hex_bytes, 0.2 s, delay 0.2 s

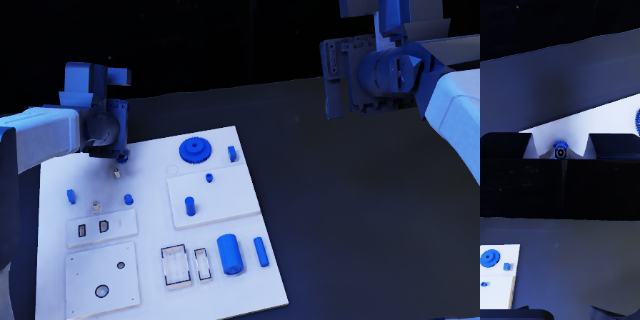R 167 498 496, -15 68 72, 98 1 20, 74. L -228 690 566, 5 75 66, 100 0 -7, 12. Camera 725, 0 78 62, 100 0 0

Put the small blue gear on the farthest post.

800800800800800800000804806803803814802FFF
